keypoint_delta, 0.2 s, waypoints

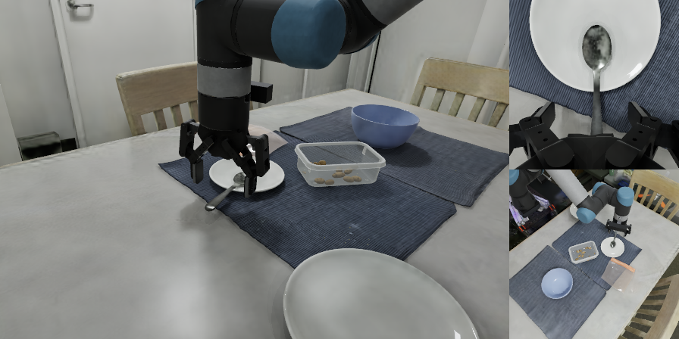R -37 287 488, 0 100 -1, 92 0 -40, 85. Camera 319, 2 46 89, 100 -5 0

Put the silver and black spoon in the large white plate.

R501503498502500501502499500
